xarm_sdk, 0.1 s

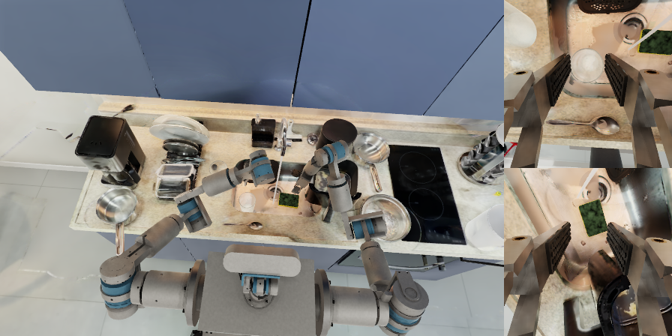R 505 -144 274, 15 10 -98, 91 -40 9, 41. L 497 59 290, 18 8 -98, 2 -100 -8, 39. Camera -93 15 1504, 48 3 -88, 8 -100 1
right.set_servo_cartesian([505.3, -144.1, 273.8, 174.5, -8.8, 66.9])
right.set_gripper_position(373)
left.set_servo_cartesian([496.9, 58.7, 289.8, -175.6, -10.5, 0.1])
left.set_gripper_position(353)

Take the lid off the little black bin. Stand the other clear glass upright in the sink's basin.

right.set_servo_cartesian([503.0, -153.2, 298.3, 177.4, -15.3, 50.8])
right.set_gripper_position(385)
left.set_servo_cartesian([503.2, 71.3, 320.0, -175.6, -12.5, -0.1])
left.set_gripper_position(360)
